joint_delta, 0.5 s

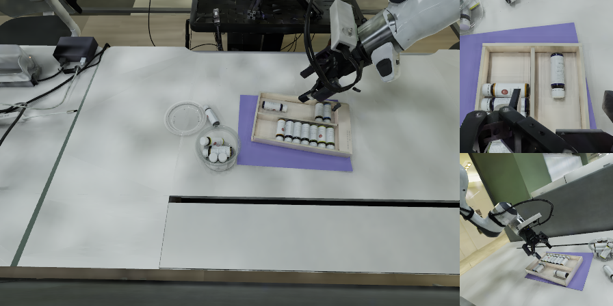R joints 29 32 -20 -117 -29 132 -46, 544 -22 121, -9 -57 -81, -98 19 -3, 82. Camera 960 -214 561, -44 0 -90, 0 100 0

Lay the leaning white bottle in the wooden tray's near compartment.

R503480503486499483481501
